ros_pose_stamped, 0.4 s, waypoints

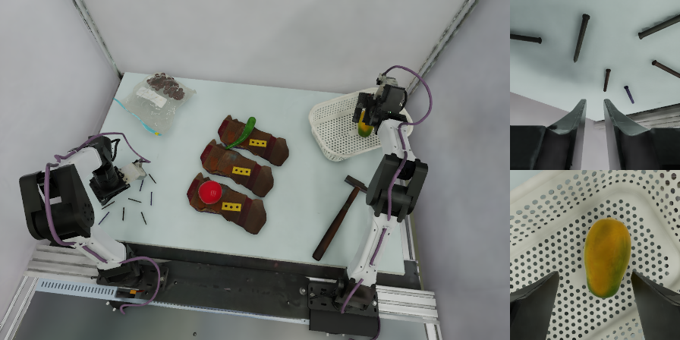R 613 -396 98, 76 -6 -65, -9 -100 0, 79. L 222 467 36, -6 18 -98, -72 -69 -8, 19. Camera -91 -43 955, 46 3 -89, 10 -99 2
right_pose: {position: {x: 0.6126, y: -0.3965, z: 0.0977}, orientation: {x: 0.906, y: -0.039, z: 0.421, w: 0.016}}
right_gripper: {position: 0.0791}
left_pose: {position: {x: 0.2220, y: 0.4673, z: 0.0357}, orientation: {x: -0.917, y: 0.389, z: 0.064, w: 0.070}}
left_gripper: {position: 0.0192}

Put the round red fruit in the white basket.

right_pose: {position: {x: 0.5176, y: -0.2690, z: 0.1428}, orientation: {x: 0.910, y: -0.041, z: 0.413, w: -0.002}}
left_pose: {position: {x: 0.2221, y: 0.4673, z: 0.0359}, orientation: {x: -0.917, y: 0.389, z: 0.063, w: 0.070}}
left_gripper: {position: 0.0183}
